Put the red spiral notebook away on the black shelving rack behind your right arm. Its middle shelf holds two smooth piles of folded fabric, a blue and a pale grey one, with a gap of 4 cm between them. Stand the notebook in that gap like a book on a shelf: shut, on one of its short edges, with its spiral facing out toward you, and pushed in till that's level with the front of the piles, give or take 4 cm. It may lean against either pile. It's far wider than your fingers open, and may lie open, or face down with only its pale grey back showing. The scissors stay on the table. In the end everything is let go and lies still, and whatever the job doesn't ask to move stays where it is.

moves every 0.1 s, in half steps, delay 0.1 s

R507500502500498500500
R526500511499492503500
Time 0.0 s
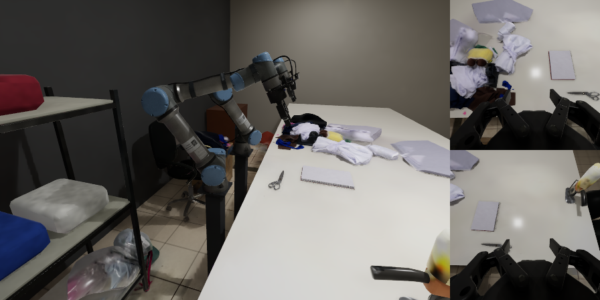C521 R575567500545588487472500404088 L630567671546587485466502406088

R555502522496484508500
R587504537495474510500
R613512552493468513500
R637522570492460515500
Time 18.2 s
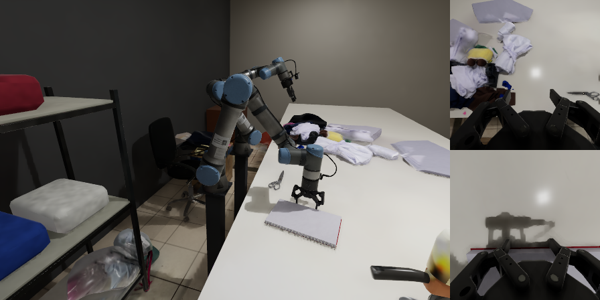C521 R602671492500600501586501449088 L630567671546587485466502406088

R491498492500498500500
R494498494
R494500494
R494498494
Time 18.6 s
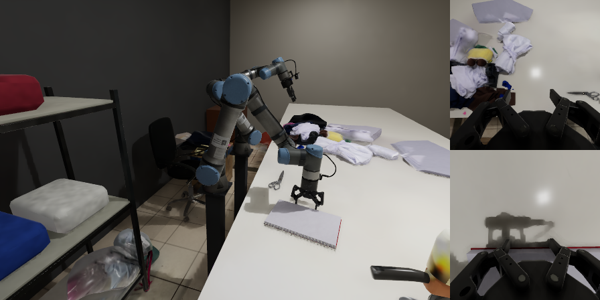C521 R601671491500600501586501450088 L630567671546587485466502406088

R494498494
R494498494500498500500
R494500494
R492500494
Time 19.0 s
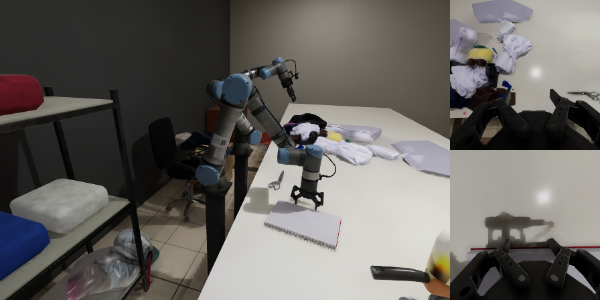C521 R601671490500600501587501450088 L630567671546587485466502406088

R492498494
R494498494
R494498494499498498500
R494500495
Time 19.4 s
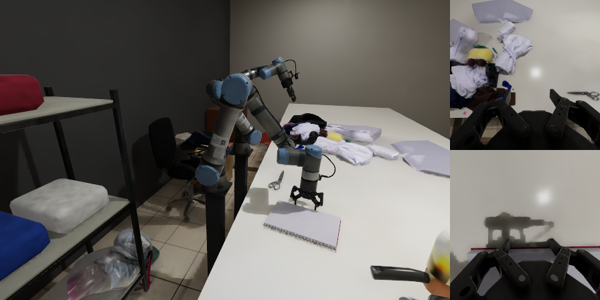C521 R600671489500600501587501451088 L630567671546587485466502406088

R495498497
R497498497
R497498497
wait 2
R501486504
R504472511
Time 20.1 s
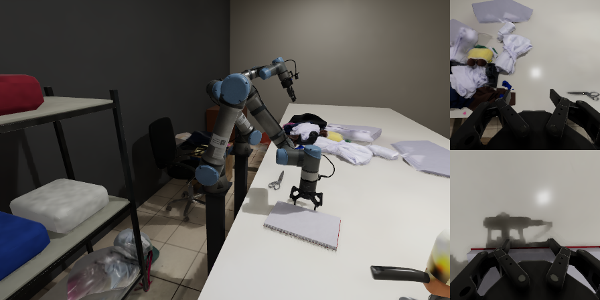C521 R599671489500600501587500451088 L630567671546587485466502406088

R507426515
R511392513
R508414506
R505464503
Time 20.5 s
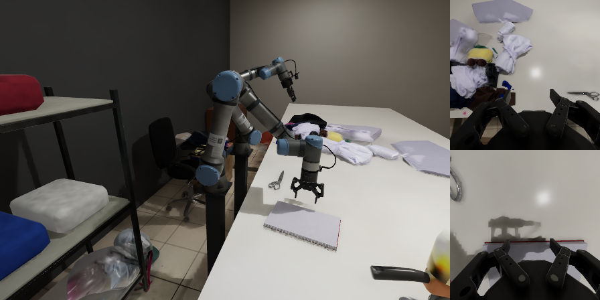C521 R600655491500600501587500451088 L630567671546587485466502406088

hold
hold
R504500499501504502500
R512500492501512502500
R521500481501524502500
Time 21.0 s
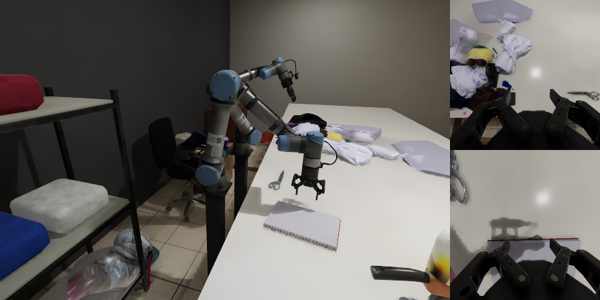C521 R601655491500600501587500450088 L630567671546587485466502406088

R530502468500536500500
R537502457500546500500
R544504446500556500500
R549506436500562500500
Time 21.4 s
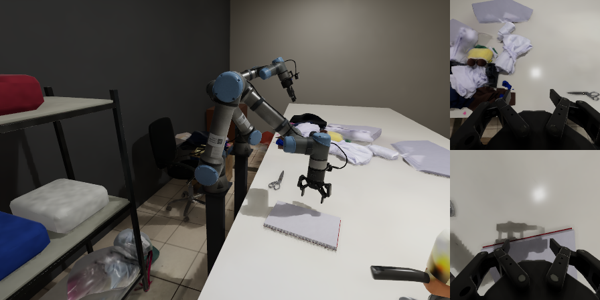C521 R606655485500600501572501431088 L630567671546587485466502406088

R549508430500568500500
R549512424500572500500
R547514418500576500500
R546518414500576500500
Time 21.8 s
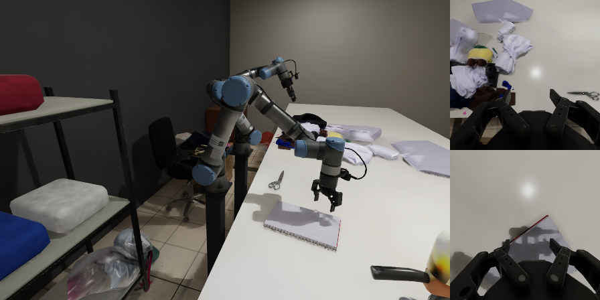C521 R616657472500600501536500407088 L630567671546587485466502406088

R542518413500574500500
R537520417501572502500
R531520419501568502500
R525520425500562500500
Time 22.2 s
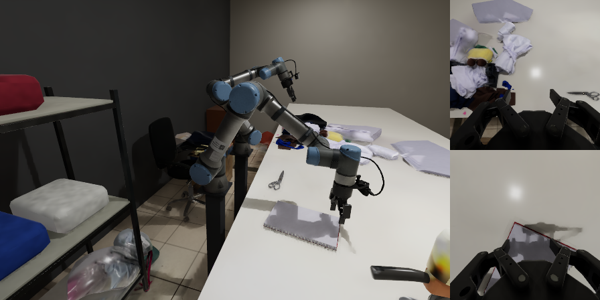C521 R623660456500600500489500401088 L630567671546587485466502406088

R519520433500554500500
R514518445500544500500
R512514458500532500500
R507508475500520500500
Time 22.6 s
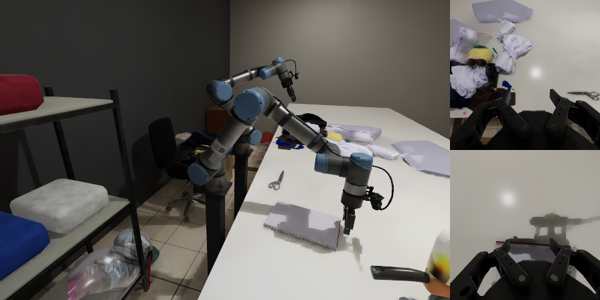C521 R627663445501600500458500409088 L630567671546587485466502406088

R503504489500508500500
R499502496
hold
hold
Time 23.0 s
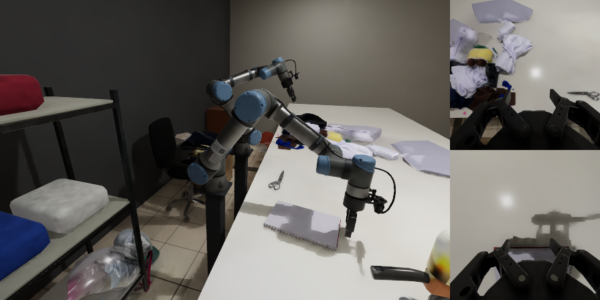C521 R628664442501600500452500412088 L630567671546587485466502406088

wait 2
R496514501
R497526503
R495534506
R495532506
R497528505
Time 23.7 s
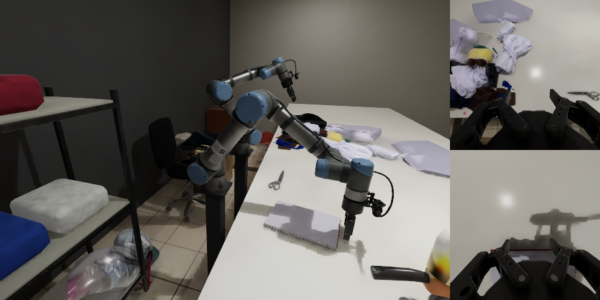C521 R627668442501600500452500412088 L630567671546587485466502406088

R488516510
R480506517501498502500
R473498521
R475496520500496500500
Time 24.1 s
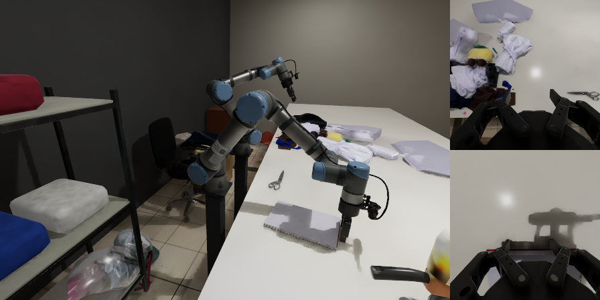C521 R624671444500600500453500412088 L630567671546587485466502406088

R500500500500500500500
R500500500
R515502489
hold
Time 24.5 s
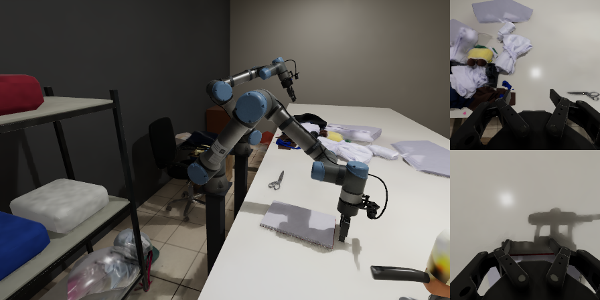C521 R624671445500600500453500412088 L630567671546587485466502406088

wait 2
R491496505500498500500
R480494510499496498500
R475492512499494498500
R477492514499494498500
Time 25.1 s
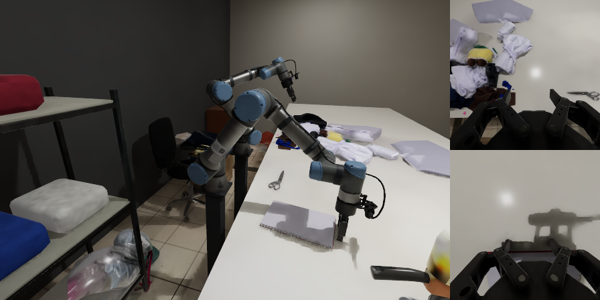C521 R621671446500600500455500411088 L630567671546587485466502406088

R478494515
R474496519500494500500
R475496520
R475496520500494500500
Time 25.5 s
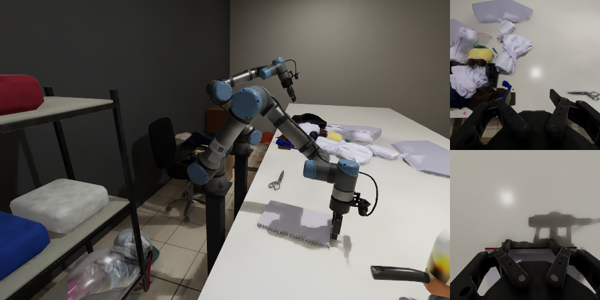C521 R617671448500600500457500410088 L630567671546587485466502406088

R475496520
R474496519500494500500
R481496514
R481496514
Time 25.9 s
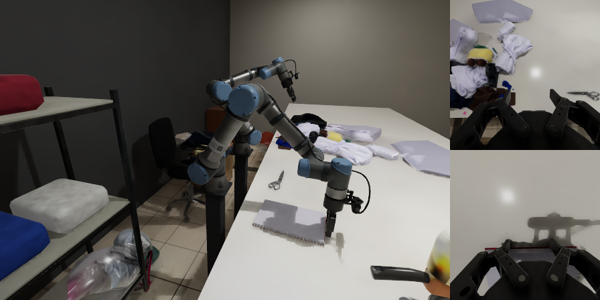C521 R611671452500600500460500408088 L630567671546587485466502406088

R480496515499496498500
R473496519499494498500
R474496519500494500500
R474496519500494500500
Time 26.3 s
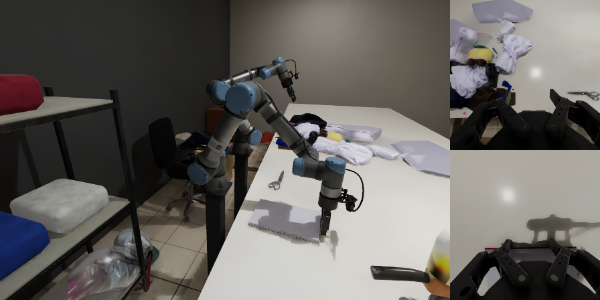C521 R608671454501600500462500407088 L630567671546587485466502406088

R474496519
R474496517499494498500
R474496517
R473496515500496500500
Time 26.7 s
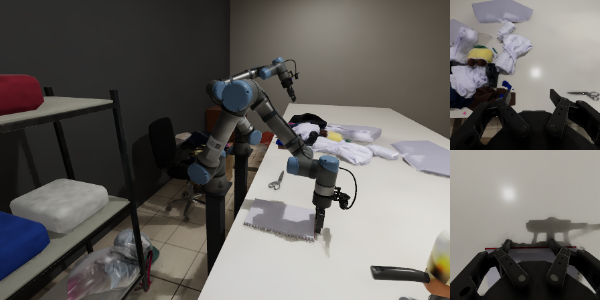C521 R603671457501600500465500406088 L630567671546587485466502406088

R472496517500496500500
R471496515
R471496515500496500500
R473496515
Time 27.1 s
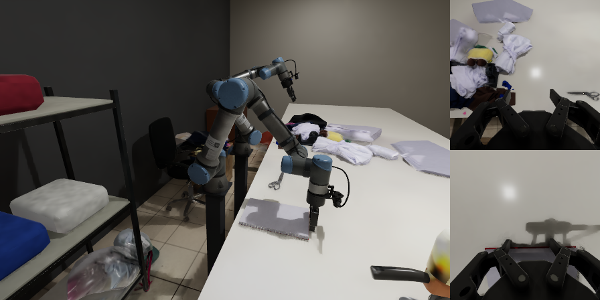C521 R597671460500600500467500405088 L630567671546587485466502406088

R473498515500496500500
R473498515
R471498513499496498500
R471496513
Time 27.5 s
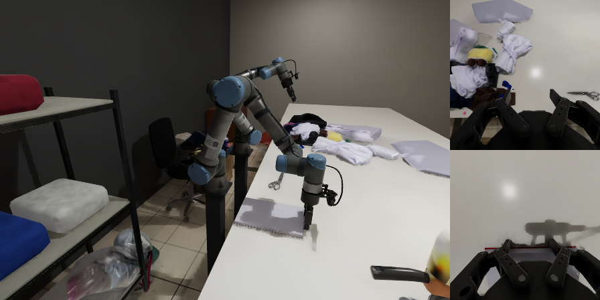C521 R591671463500600500469501405088 L630567671546587485466502406088

R470496512
R472496511500498500500
R472498511
R474498510
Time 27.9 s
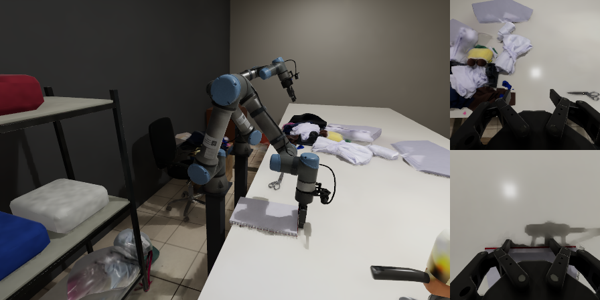C521 R586671465501600500471500404088 L630567671546587485466502406088

R482498508500498500500
R483496507
R483498507
R481498506
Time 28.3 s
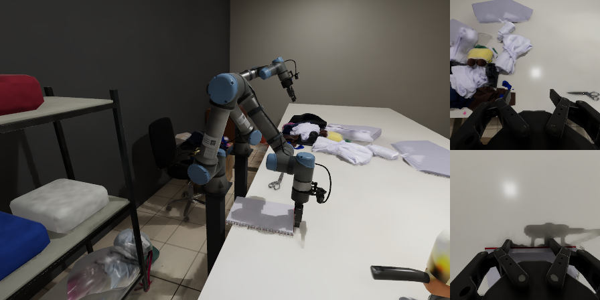C521 R582671466500600500471501404088 L630567671546587485466502406088

R483498505
R485496505500498500500
R485496507
R489498504
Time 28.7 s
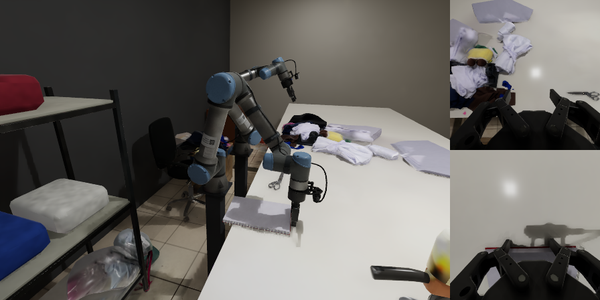C521 R579670467500600500472501404088 L630567671546587485466502406088

R489498504
R490498503
R490498503
R492498502
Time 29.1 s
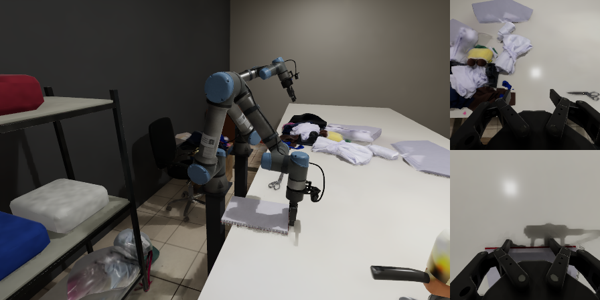C521 R577671468500600501472501404088 L630567671546587485466502406088

R492498502499498498500
R492498502
R492498502
R494498502
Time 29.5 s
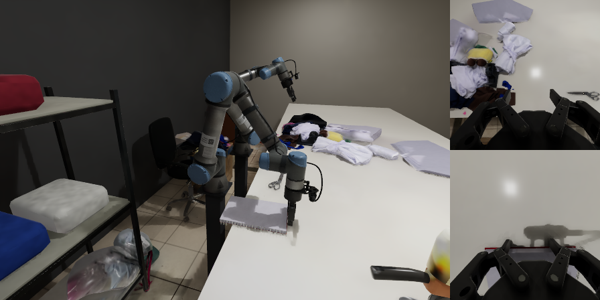C521 R576671468501600500473500404088 L630567671546587485466502406088

R495498504
R496498501
R496496501
R496496501
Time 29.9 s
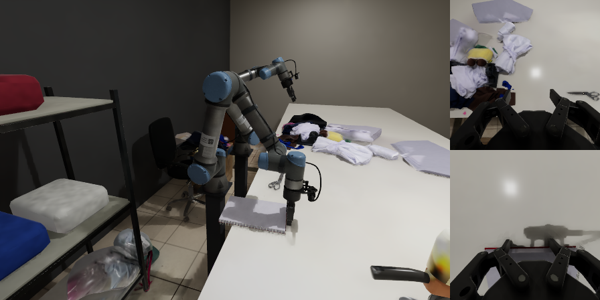C521 R575671469501600500473500404088 L630567671546587485466502406088

R495498504
R495498504
R495498504
R494498502
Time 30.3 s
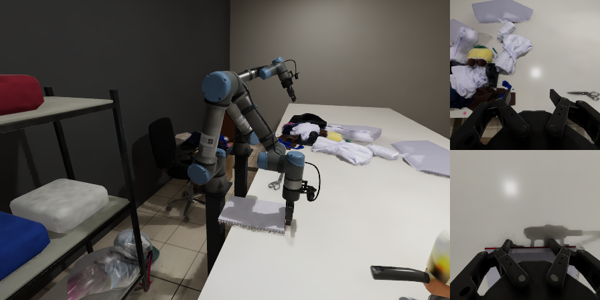C521 R574670469501600500473500404088 L630567671546587485466502406088

R496498501
hold
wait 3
R506486500500498500500
R515474500
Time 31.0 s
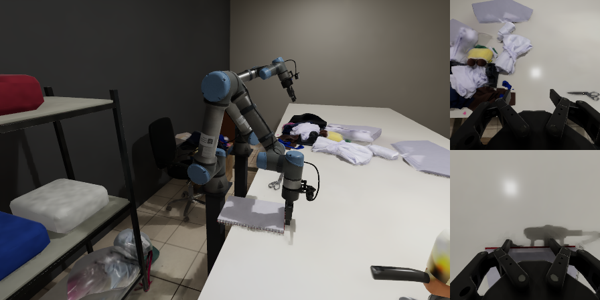C521 R573670469501600500473500404088 L630567671546587485466502406088

R516430499
R512396498
R508372498
R508374498
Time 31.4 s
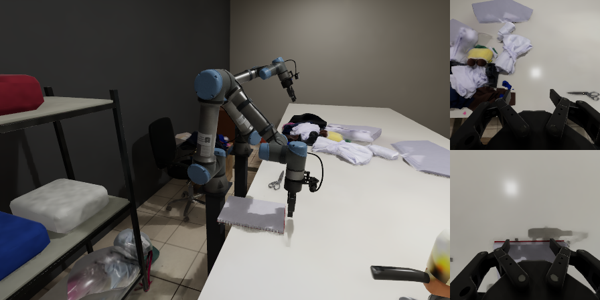C521 R575657469500600500474500403088 L630567671546587485466502406088

R506374500
R506374500
R504420501
R504466501
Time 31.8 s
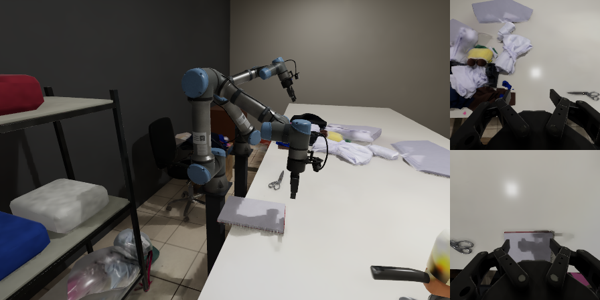C521 R576635469501600500474500403088 L630567671546587485466502406088

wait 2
R494502495501502502500
R472512486504514507500
R439524473511532515500
R404536463517552522500
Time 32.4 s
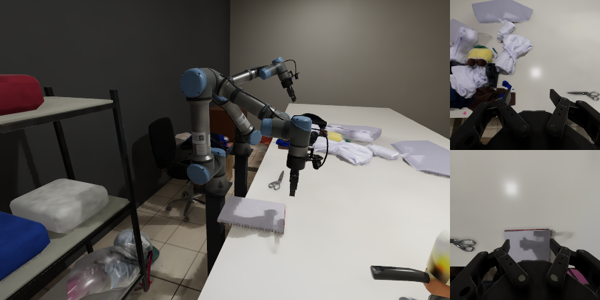C521 R573634467498600502469501405088 L630567671546587485466502406088

R373544458521568527500
R347548462525582534500
R328546473529594539500
R314540488535604544500
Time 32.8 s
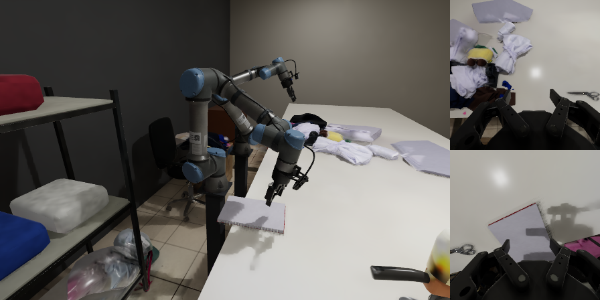C521 R549642461484597520430504428088 L630567671546587485466502406088

R309534506538610547500
R311524526541614550500
R321512544544614553500
R336500558549612556500
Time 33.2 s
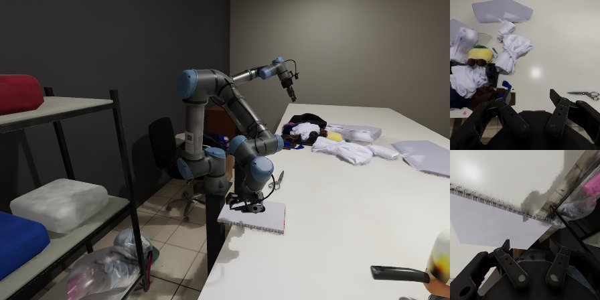C521 R514647463484582556401487490088 L630567671546587485466502406088

R353490565555610554500
R373482570556604551500
R394474569557596549500
R414470565558584545500
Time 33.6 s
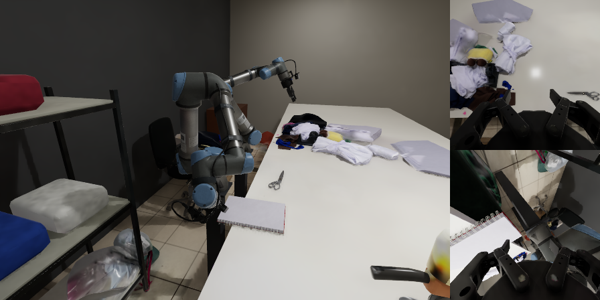C521 R485644477514551585431444545088 L630567671546587485466502406088

R430468556556574537500
R445470545550562530500
R458474534543550524500
R470482524535536516500
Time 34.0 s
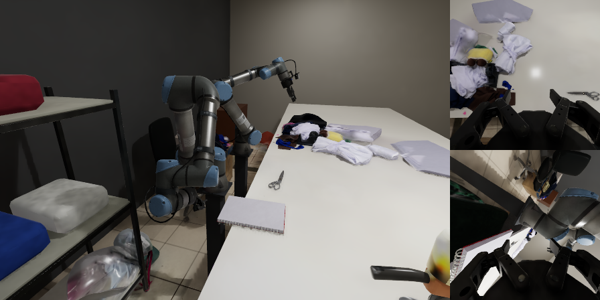C521 R474639486542528586466417544088 L630567671546587485466502406088

R481488514522522510500
R494496506508508504500
hold
hold
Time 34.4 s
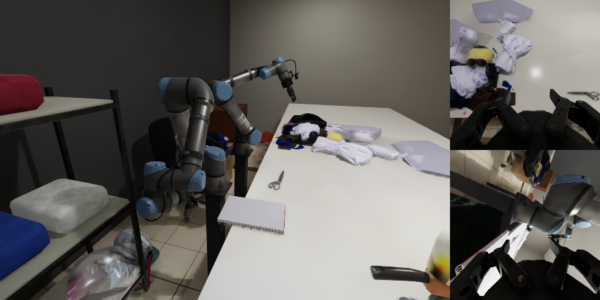C521 R472637488549523584473412539088 L630567671546587485466502406088

hold
hold
R512518498508508504500
R543562497525524511500
R582616499548544520500
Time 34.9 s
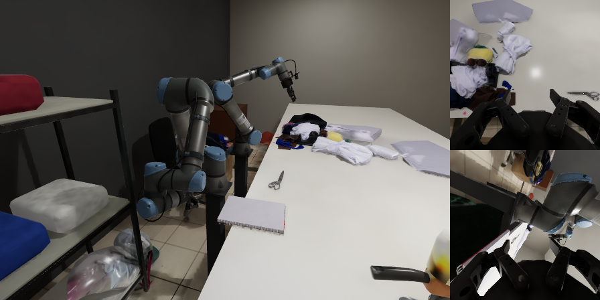C521 R475641487553520583477410536088 L630567671546587485466502406088

R601644508563552528500
R597634513565550528500
R565592513548534520500
R532544507524516509500
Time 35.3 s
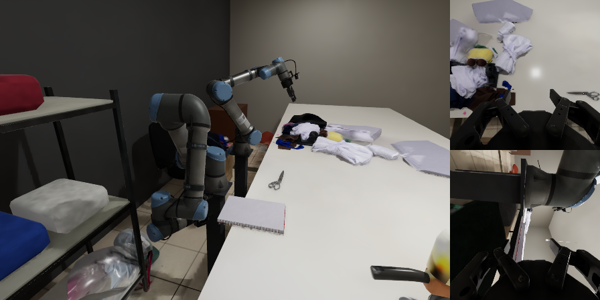C521 R490663489572503569498400507088 L630567671546587485466502406088

R507512502507504502500
hold
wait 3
R527502498
R576500495
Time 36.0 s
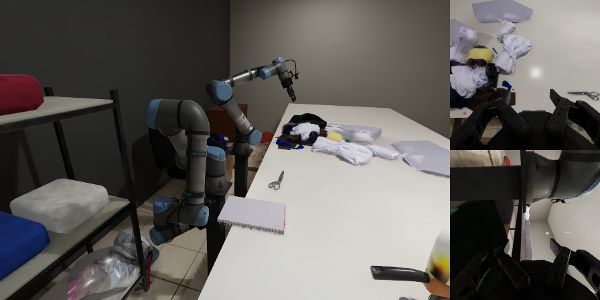C521 R493666489575500566500400500088 L630567671546587485466502406088

R596500497
R560498498
R517500501
hold
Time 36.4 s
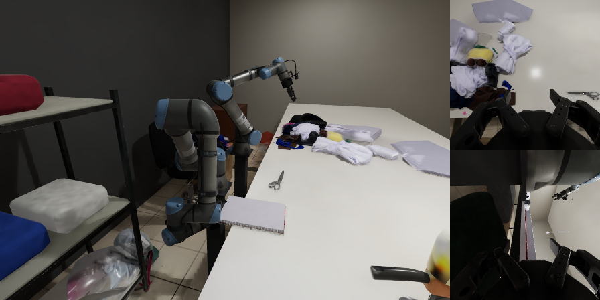C521 R505666489575500566500400500088 L630567671546587485466502406088

hold
hold
R500498500500500500460
R500498500500500500460
R500500500500500500460
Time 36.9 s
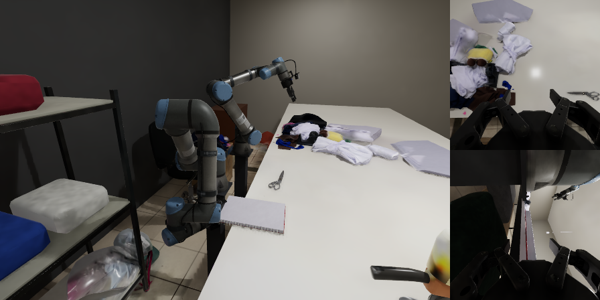C521 R505666489575500566500400500079 L630567671546587485466502406088

R500500500500500500460
R500500500500500500460
R500500500500500500460
R500500500500500500465
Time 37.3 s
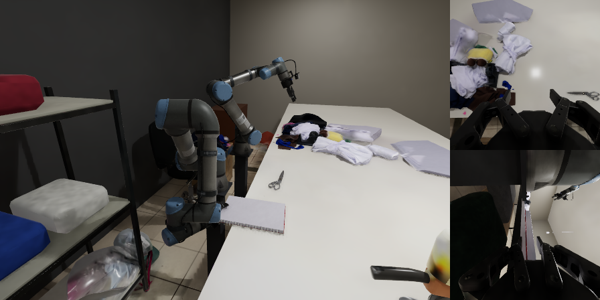C521 R505666489575500566500400500027 L630567671546587485466502406088

R500500500500500500481
R500500500500500500483
R500500500500500500483
R500500500500500500483
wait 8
R515458493502498514490
R532418488506498525490
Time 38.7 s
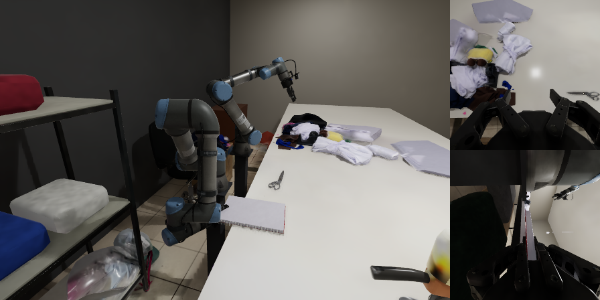C521 R506665489575501566501400500017 L630567671546587485466502406088

R546392481508496537490
R548398480510494537490
R548402479508490539490
R546404479508490537490
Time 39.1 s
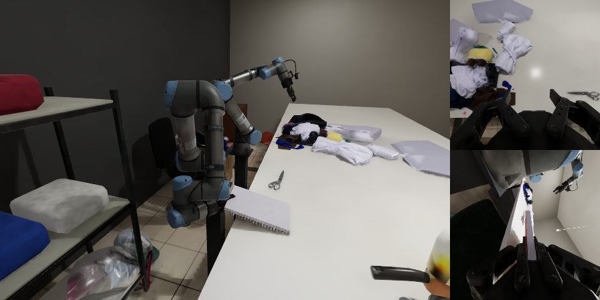C521 R513648486572513569523403495017 L630567671546587485466502406088

R539412477503486537490
R536418480503484535490
R527428481500478534490
R524434484500476532490
